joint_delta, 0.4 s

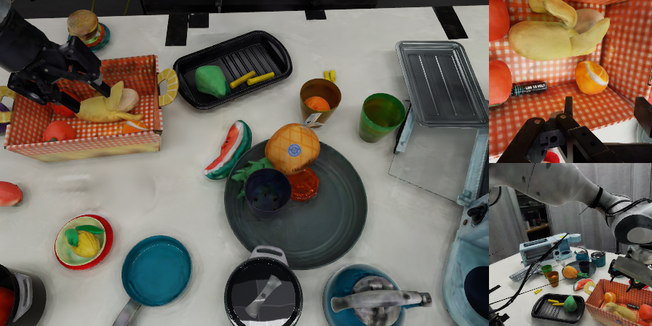R joints -31 43 -5 -83 27 109 -56, 591 -305 136, 3 43 -90, -15 89 43, 65. Camera 954 -43 617, -45 0 -89, 0 100 -1

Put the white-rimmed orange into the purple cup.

R508521512472508555492499
